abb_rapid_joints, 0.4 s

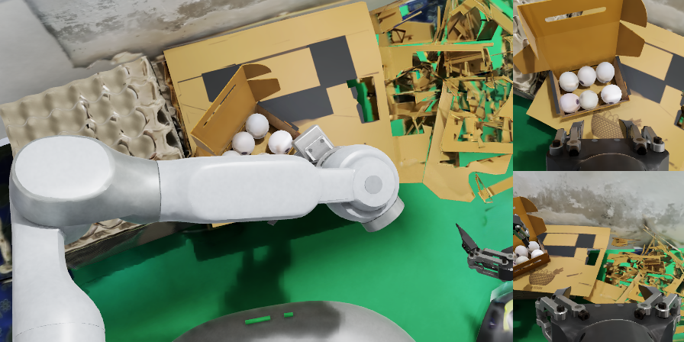R joints -111 78 72 136 15 -36 -41, 298 -336 381, 78 21 -60, 25 -97 -1, 97. L joints -16 -85 74 -91 -148 -38 -86, 428 -68 296, 33 17 -93, 55 -83 5, 51. Camera 153 32 1382, 25 -3 -97, -12 -99 0
T_ROB_R: MoveAbsJ [-110.7,77.9,72.3,136.0,15.0,-35.7,-41.4], vmax, fine, tool0;
T_ROB_R: g_MoveTo 96.6;
T_ROB_L: MoveAbsJ [-16.2,-85.0,73.8,-91.1,-147.7,-38.1,-85.7], vmax, fine, tool0;
T_ROB_L: g_MoveTo 51.0;

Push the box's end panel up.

T_ROB_L: MoveAbsJ [-17.1,-85.2,74.8,-91.3,-148.9,-38.8,-85.0], vmax, fine, tool0;
T_ROB_L: g_MoveTo 51.6;
